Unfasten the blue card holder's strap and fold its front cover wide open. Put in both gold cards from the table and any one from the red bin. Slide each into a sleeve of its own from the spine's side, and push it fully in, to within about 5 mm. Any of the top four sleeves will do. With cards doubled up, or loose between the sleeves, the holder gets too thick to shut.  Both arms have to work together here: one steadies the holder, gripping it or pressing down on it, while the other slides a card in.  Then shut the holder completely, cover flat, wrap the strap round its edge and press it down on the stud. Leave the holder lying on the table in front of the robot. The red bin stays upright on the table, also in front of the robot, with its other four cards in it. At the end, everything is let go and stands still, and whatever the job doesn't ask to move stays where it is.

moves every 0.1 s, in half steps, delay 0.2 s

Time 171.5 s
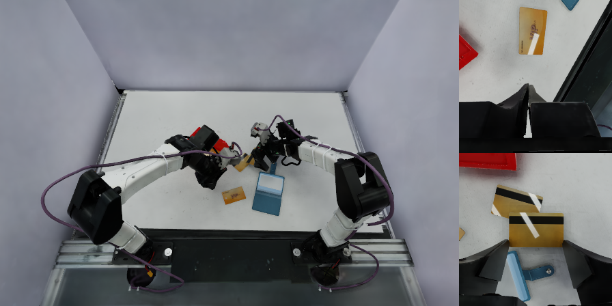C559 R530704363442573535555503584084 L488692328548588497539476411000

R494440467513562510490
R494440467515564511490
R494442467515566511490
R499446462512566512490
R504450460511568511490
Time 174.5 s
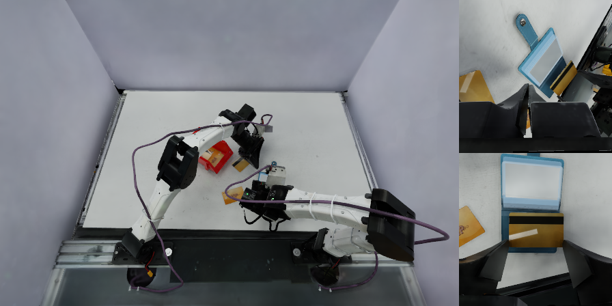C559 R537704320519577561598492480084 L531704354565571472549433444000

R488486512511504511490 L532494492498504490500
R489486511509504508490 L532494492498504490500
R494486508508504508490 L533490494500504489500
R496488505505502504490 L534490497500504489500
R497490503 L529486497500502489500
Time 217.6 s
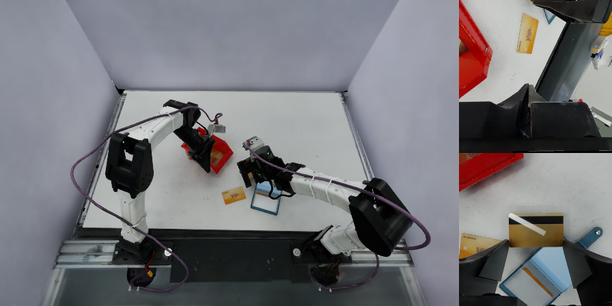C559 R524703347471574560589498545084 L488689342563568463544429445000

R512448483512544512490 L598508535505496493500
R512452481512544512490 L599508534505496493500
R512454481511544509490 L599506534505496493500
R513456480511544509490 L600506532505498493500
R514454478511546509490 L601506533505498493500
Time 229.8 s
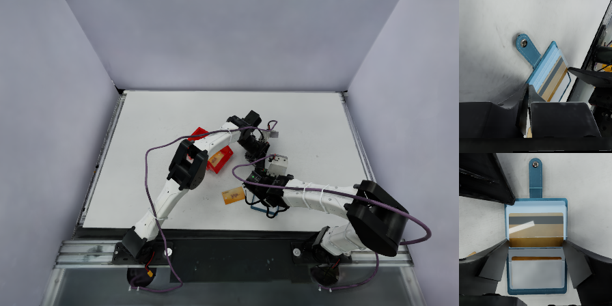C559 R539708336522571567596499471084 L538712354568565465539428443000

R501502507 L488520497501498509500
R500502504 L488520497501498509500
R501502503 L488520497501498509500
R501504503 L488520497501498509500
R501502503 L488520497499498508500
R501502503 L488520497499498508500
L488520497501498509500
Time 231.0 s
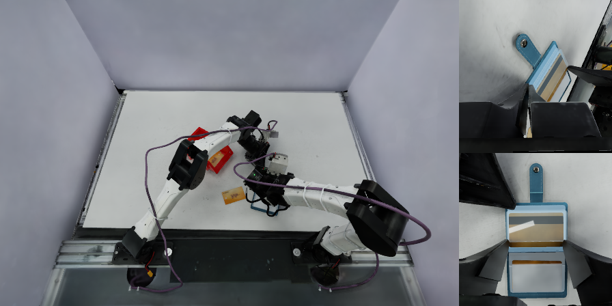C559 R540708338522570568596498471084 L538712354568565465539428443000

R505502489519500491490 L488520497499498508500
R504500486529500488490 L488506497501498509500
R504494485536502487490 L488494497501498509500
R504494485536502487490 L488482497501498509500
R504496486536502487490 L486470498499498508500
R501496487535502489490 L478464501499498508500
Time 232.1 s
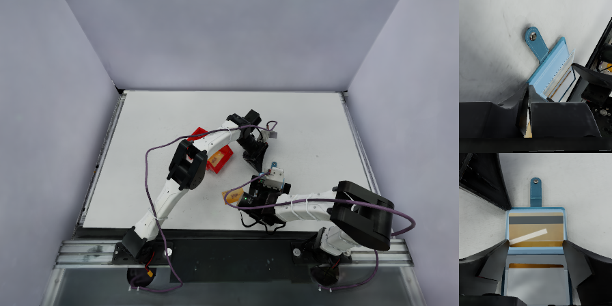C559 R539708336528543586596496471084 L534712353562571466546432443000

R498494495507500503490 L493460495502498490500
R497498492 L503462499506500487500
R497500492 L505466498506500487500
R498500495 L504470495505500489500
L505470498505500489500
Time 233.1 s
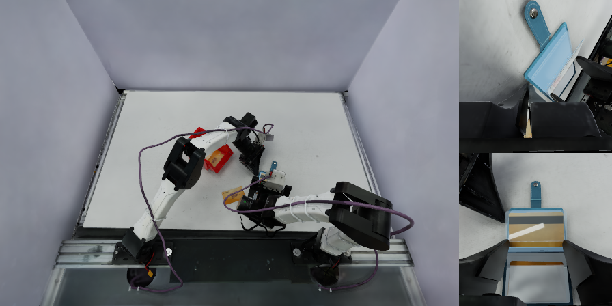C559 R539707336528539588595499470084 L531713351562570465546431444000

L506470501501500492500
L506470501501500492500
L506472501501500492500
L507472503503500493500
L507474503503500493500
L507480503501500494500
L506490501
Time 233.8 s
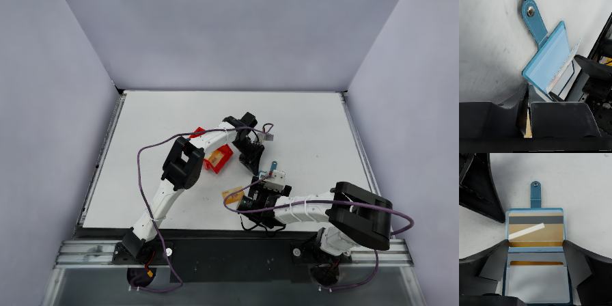C559 R539707336528539588595499470084 L531711351563570466545431443000

hold
hold
hold
hold
L501504503
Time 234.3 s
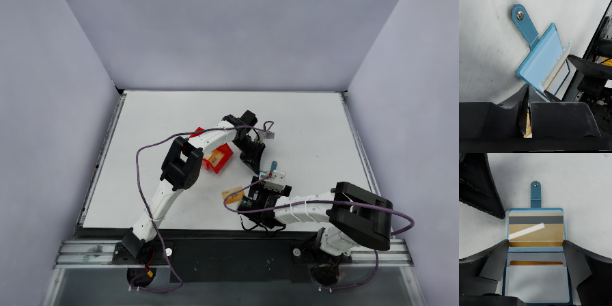C559 R539707335528539588595499470084 L532709351565568465543430443000

L507504499
L512506497
L517508492
L519512491
L522514490
L525516487
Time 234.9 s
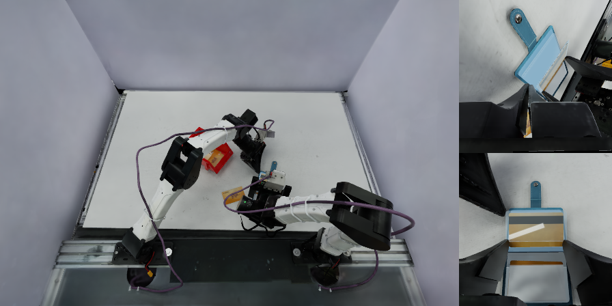C559 R539707335528539588595499470084 L533708351565568466543430443000

L521520487
L518522488
L516522487
L516522487
L514522488
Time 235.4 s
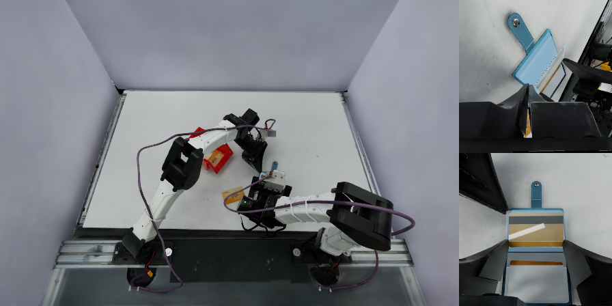C559 R539707335528539588595499470084 L534707351566567467543430444000

L514522488
L512520488
L509516489
L503508493
hold
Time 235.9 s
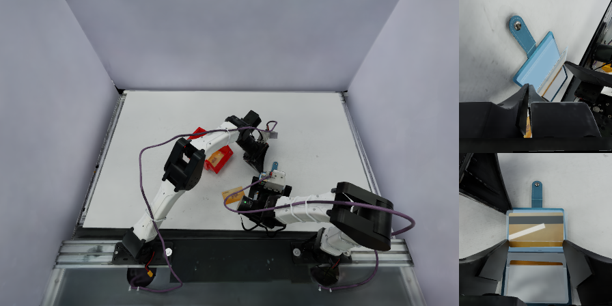C559 R539707335528540588596498470084 L536710350565568466544430443000

hold
hold
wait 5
R497500501500500500514
R497500501500500500511
R497500501500500500509
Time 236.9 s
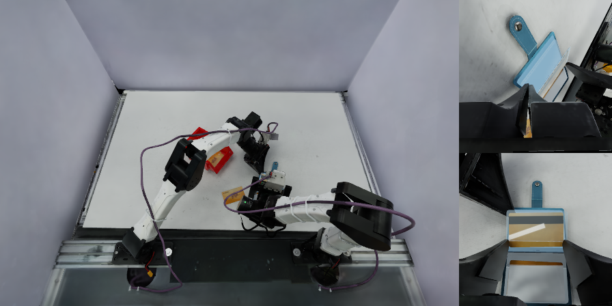C559 R539707335528540587596498470085 L536710350565568466544430443000

R499500502500500500508
R499500502500500500508
R497500501500500500508
R493486486497500503508
R489470469492498503508
R502452455484498506508
R521434446479498508508
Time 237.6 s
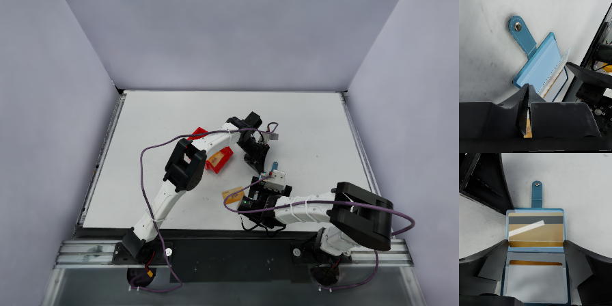C559 R539707334527541587596498471086 L536710350565568466544430443000

R551424448476502509508 L496494494
R571424450474502504508 L493490486
R570442458475502498508 L492488483
R580452467472502494508 L494478478
R589456475470502494508 L501462483511498496500
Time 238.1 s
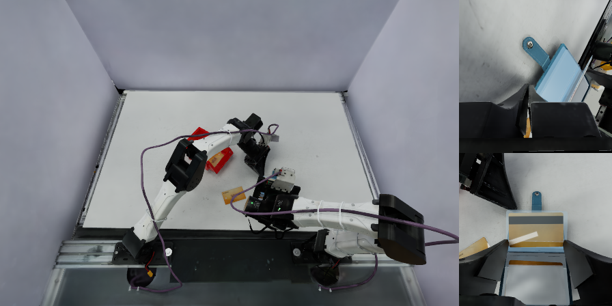C559 R542695326519554582596506473086 L535711346563568462545428446000

R585460480473500493508 L500458489513498495500
R559468484482498492508 L498458484513498495500
R530482485487494490508 L494462478513498495500
R515494489492494488508 L487472468511496496500
R512494492495496491508 L487478468511496496500
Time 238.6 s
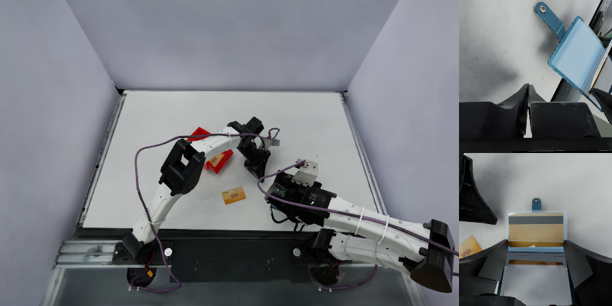C559 R553689324520564574595505471086 L535707339563567461544428446000

R511492496499498493508 L492480477512496497500
R512488497500500496508 L497484488513496495500
R510488498502502496508 L496490494515496496500
R506488501503502499508 L493494497512496497500
R504492502503502499508 L494494499512496498500
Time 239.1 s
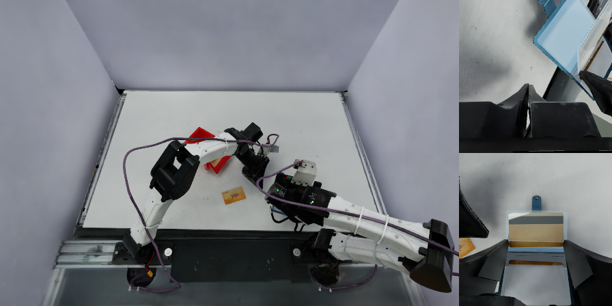C559 R554689323521566572596499472086 L533704331564567461543427446000

R503496503503502499508 L495492502514496497500
R501496503503502499508 L494492499513496499500
R500496504504502502508 L492492499513496499500
R500498504504502502508 L495492507513496499500
R500498504504500502508 L497496512513496499500
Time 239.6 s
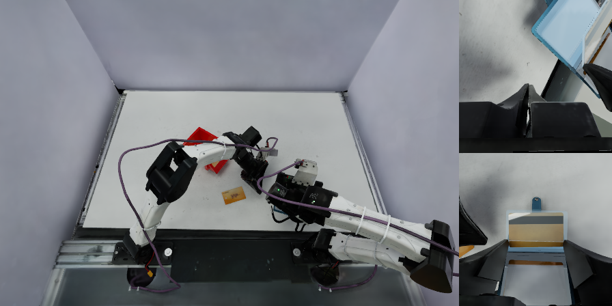C559 R555689322522566572596498472086 L532704327564566461543427446000

R500498504502500501508 L497498516513496499500
R501500503502500501508 L496500515513496499500
R499502502502500501508 L496500515513496499500
R497502501502500501508 L496500515513496501500
R499502502502500501508 L497496516511496500500
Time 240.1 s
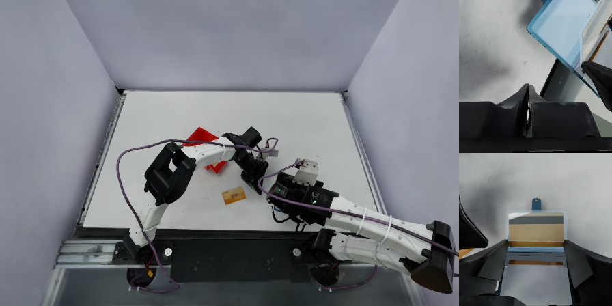C559 R555688322522565572596499472086 L532704327564566461542427446000

R500502500500500500508 L498496514509496499500
R500504500500500500508 L498498510
R503504499499500497508 L498502506
R503504499499500497508 L499504502
R503504499499500497508 L498504499
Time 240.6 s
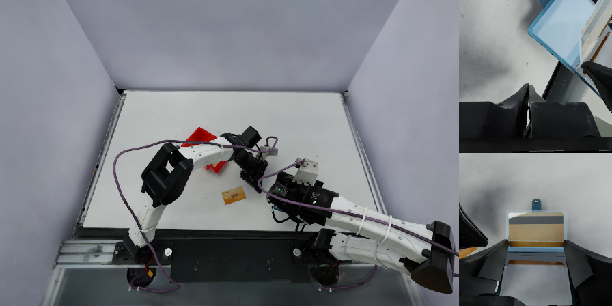C559 R554688323521565573596500472086 L531703328565568466543430442000

R503504499499500497508
R503504499499500497508
R503504499499500497508
R503504499499500497508
R503504499499500497508
R501504498498500499508
R501502498500500500508
R501500498500500500508
R501500498500500500508
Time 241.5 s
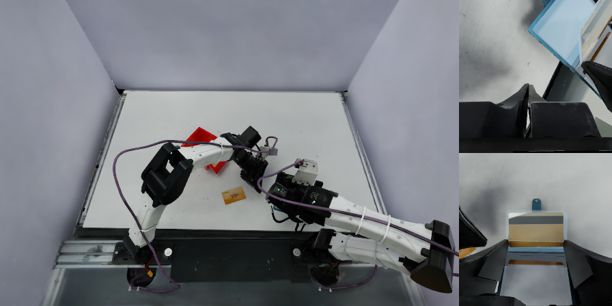C559 R555688323522565573596499472086 L531703328565568466543431442000

R500500500500500500508
R500500500500500500508
R483504514510496498508 L484498522498496499500
R467510532522492494508 L468494543498490499500
R452514547532490492508 L460494563498484499500
R441512557537488494508 L454492576498482499500
R439508561539488495508 L475498574498488499500
R439504561542486498508 L499502567
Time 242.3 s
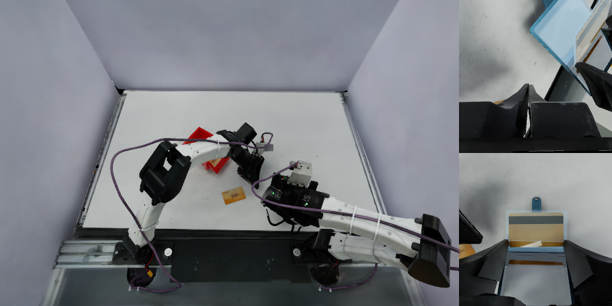C559 R551693327523557579597495476086 L527703336567568471547431446000

R451508549533490503508 L524510565
R463514534524494504508 L529524560
R473506523517496507508 L512530538494504504500
R478512517512498507508 L505530524494504504500
R484520513508498506508 L503526514495504502500
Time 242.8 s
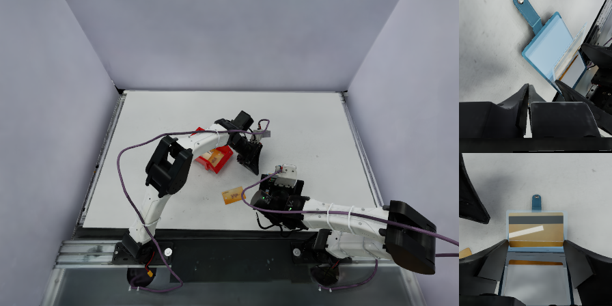C559 R545698333520543588598495480086 L531704349569568474548431446000

R487518510507498503507 L505518513
R488520508506498502508 L509524510
R488514508505498504508 L509528504
R488510508505498504508 L507526503
R489510506503498503508 L507520503
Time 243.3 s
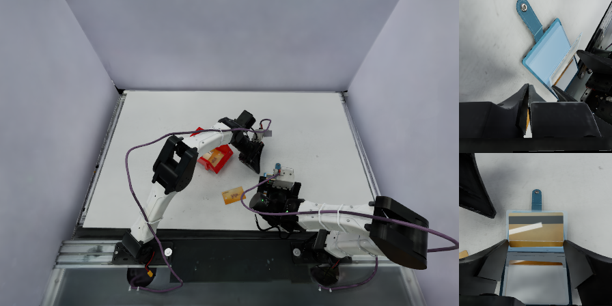C559 R544703334520541589598497480086 L532707350568569473549431447000

R489510504503498503508 L509512504
R491510505504498502508 L509510504
R494512504504498502508 L508508506
R494512504504498502508 L507508505
R491510505504498502508 L504506502
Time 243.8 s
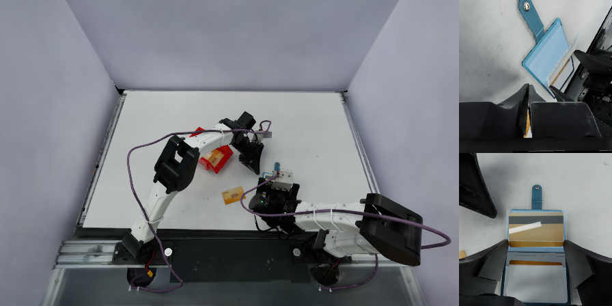C559 R544706335519541589598497480086 L532708351567569473549431447000

R491506505502498501508
R492502503502498501508
R493500501499498502508
R493500501499498502507
R493500501499498502507
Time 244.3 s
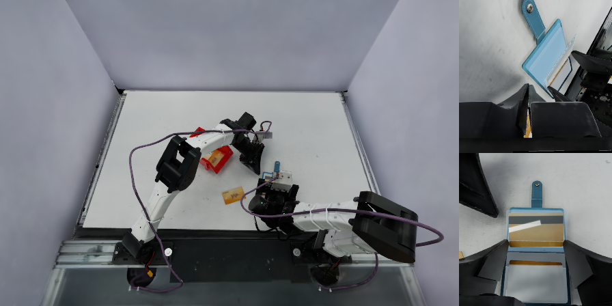C559 R544707335519540590598498480086 L533709351568568472548430447000

R493500501499498502508
R493500501499498502508
R493500501499498502508
R496502500499498502508
R496502500499498502507
R496502498499498502508
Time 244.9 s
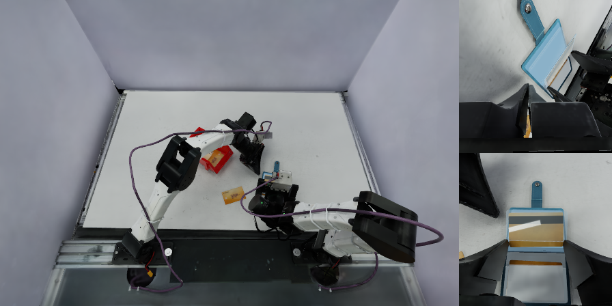C559 R544707335519540590598498480086 L533709351568568472548430447000

R498502499498498499508
R499504497498500499508
R501504498498500499507
R501504498498500499507
R499502497497500501508
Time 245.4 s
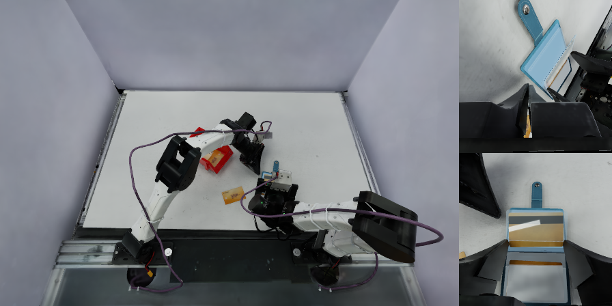C559 R543707335519539590598498481086 L533709351568568472548430447000

R499500497499500502508
R501500498500500500508 L510500498
R501500498500500500507 L518502494
R501500498500500500507 L527502494
R501500498500500500508 L533504490499502502500
R501500498500500500508 L528508490
R500500500500500500507 L520516489
R500500500500500500507 L509520489493498506500
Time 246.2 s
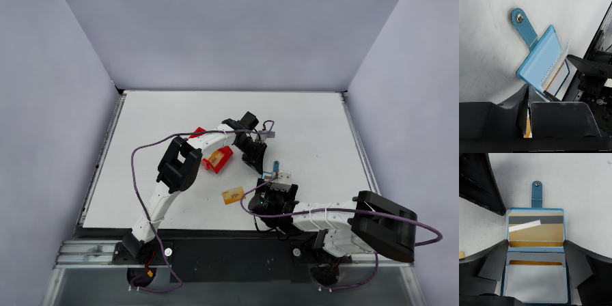C559 R543707335519539590598498481086 L537708351569567472545430444000

R500500500500500500508 L505524493493496506500
R500500500500500500508 L507526494496496505500
R500500500500500500508 L509528495496496505500
R500500500500500500507 L509528495
R500500500500500500507 L506528492496498505500
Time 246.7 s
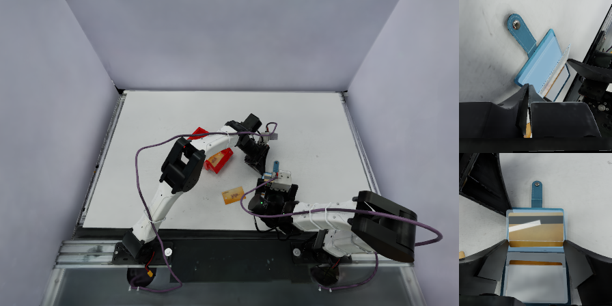C559 R543707335519539590598498481086 L538710350568567471546430445000

R500500500500500500508 L503526493498498506500
R500500500500500500507 L501526492497498507500
L501526492497498507500
L499526493497498507500
L499526493497498507500
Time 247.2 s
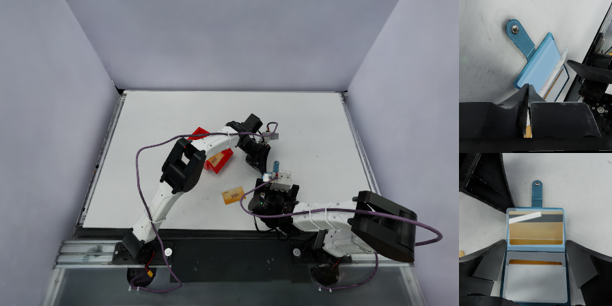C559 R543707335518540590598498481094 L539710350569566472545430445000

L499526493497498507500
L497526492497498507500
L496524494498500506500
L495524496499500506500
L493524495499500506500
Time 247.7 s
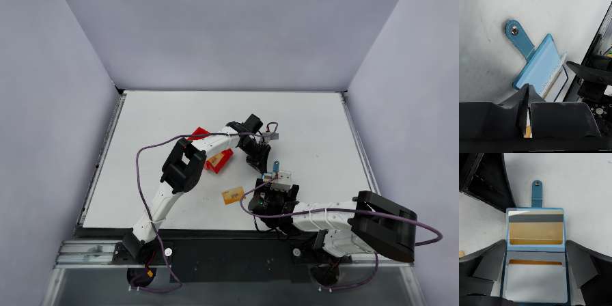C559 R543707335518540590598498481094 L539710350569566471546429446000

L493524495499500506500
L493524495499500506500
R496486485495500502500 L493524495499500506500
R494470469490502502500 L493524495499500506500
R506450457483502504500 L492510494499500508500
R520434452478504506500 L492498494499500508500
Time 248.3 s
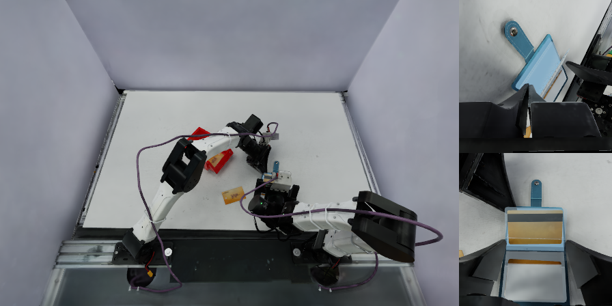C559 R543707333519541589598497481094 L540710350570566471545429447000

R555438452472504503500 L493490486499500508500
R576446450468504499500 L492484479499500508500
R572464459469502496500 L492482477499500506500
R578468470466502494500 L489476469499500506500
R581470478464498493500 L487468464501498507500
